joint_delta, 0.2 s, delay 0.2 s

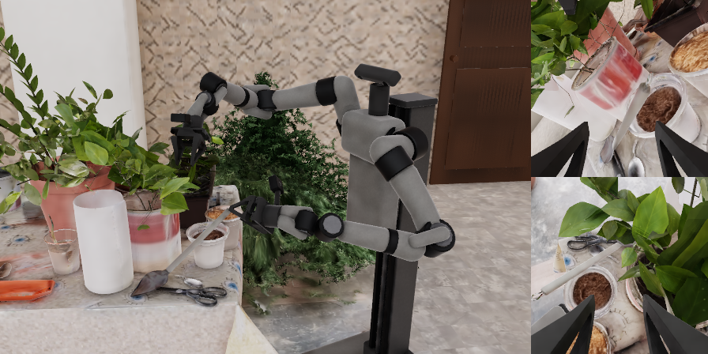R joints -65 39 -31 -94 51 67 -32, 618 -94 290, 43 52 -74, 75 -66 -3, 42. L joints 3 47 -2 -133 4 -5 -40, 531 72 182, 53 -84 -14, -67 -30 -68, 57. Torso joints 560. Base. Camera 1063 1275 764, -43 -84 -34, -89 45 0

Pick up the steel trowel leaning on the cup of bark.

R539520544419606530589506 L488486478547437406498495 B500500500
